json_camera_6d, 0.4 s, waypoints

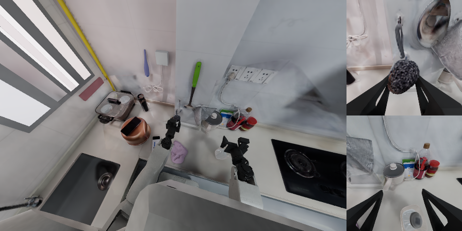R 380 156 633, 23 -56 80, 97 23 -11, 89. L 23 28 754, 31 -73 60, 95 27 -17, 52. Base. Head 14 57. Camera 1102, 0 -55 -84
{"right": {"position": [0.380, 0.156, 0.633], "rotation": [0.123, -0.797, -0.591, 0.966, 0.232, -0.111], "gripper": 0.089}, "left": {"position": [0.023, 0.028, 0.754], "rotation": [0.035, -0.623, -0.781, 0.949, 0.267, -0.170], "gripper": 0.052}, "base": [0.000, 0.000, 0.000], "head": [0.247, 0.998]}

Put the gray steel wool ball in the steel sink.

{"right": {"position": [0.380, 0.156, 0.633], "rotation": [0.123, -0.798, -0.591, 0.966, 0.232, -0.111], "gripper": 0.089}, "left": {"position": [-0.104, 0.092, 0.699], "rotation": [0.055, -0.759, -0.649, 0.989, 0.133, -0.071], "gripper": 0.012}, "base": [0.000, 0.000, 0.000], "head": [0.246, 0.998]}
